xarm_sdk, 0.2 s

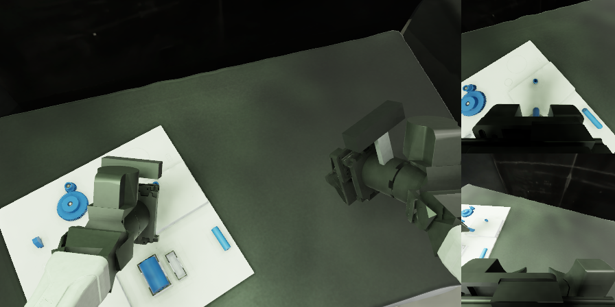R 331 -268 134, 72 27 -64, 35 -94 0, 48. L 368 93 47, 51 -21 -84, -39 -92 0, 13. Camera 140 -7 754, 41 -12 -90, -29 -96 0
right.set_servo_cartesian([331.3, -267.9, 133.7, -179.6, -50.2, 20.0])
right.set_gripper_position(549)
left.set_servo_cartesian([367.7, 93.3, 46.6, -179.9, -33.3, -23.1])
left.set_gripper_position(146)

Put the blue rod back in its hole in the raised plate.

right.set_servo_cartesian([331.1, -267.8, 133.4, -179.6, -50.2, 20.0])
right.set_gripper_position(545)
left.set_servo_cartesian([370.4, 92.9, 45.7, -179.9, -31.2, -23.1])
left.set_gripper_position(0)
